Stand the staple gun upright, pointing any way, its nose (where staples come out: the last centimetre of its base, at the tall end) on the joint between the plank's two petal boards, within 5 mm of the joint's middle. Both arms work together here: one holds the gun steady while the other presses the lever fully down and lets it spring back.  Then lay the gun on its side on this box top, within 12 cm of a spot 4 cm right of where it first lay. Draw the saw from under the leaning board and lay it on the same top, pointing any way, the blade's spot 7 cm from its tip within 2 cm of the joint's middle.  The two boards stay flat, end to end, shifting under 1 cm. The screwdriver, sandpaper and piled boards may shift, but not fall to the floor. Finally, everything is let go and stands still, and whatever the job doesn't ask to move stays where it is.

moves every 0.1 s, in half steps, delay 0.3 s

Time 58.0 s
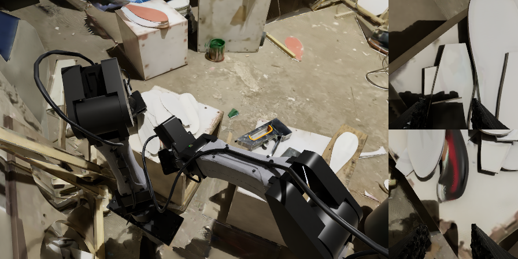C554 R484665344471584547591509540039 L452675394515588544587467537039

hold
hold
R503502498
R502502496
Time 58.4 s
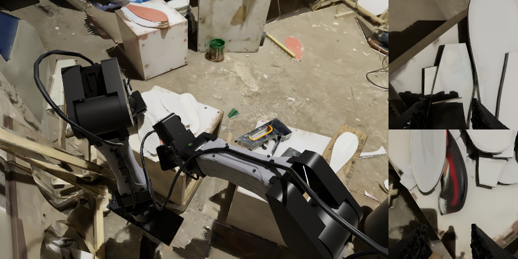C554 R483663346470581550591509539039 L452675394515588544587467537039

R502502496
R502502496
R502502496
R502502496
R502502496
R502502496
R502502496
R502502496
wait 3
R497514511501500497510 L500496500500500500478
R495530522502500492510 L500494500500500500478
